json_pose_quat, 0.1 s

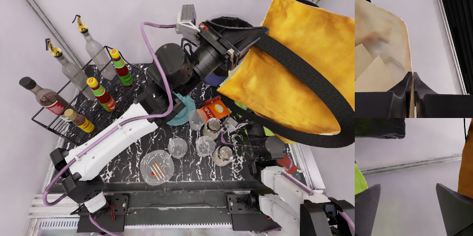R 349 -306 246, 97 12 19, -18 -5 98, 84. L 321 -173 558, 54 -74 40, -34 25 91, 4. Camera 28 -13 780, 43 1 -90, -1 -100 -2
{"right": {"position": [0.349, -0.306, 0.246], "rotation": [0.502, 0.429, 0.471, 0.585], "gripper": 0.084}, "left": {"position": [0.321, -0.173, 0.558], "rotation": [0.777, 0.530, 0.138, 0.311], "gripper": 0.004}}

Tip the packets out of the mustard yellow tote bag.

{"right": {"position": [0.363, -0.292, 0.258], "rotation": [0.523, 0.476, 0.404, 0.580], "gripper": 0.086}, "left": {"position": [0.333, -0.124, 0.581], "rotation": [0.742, 0.525, 0.183, 0.375], "gripper": 0.000}}
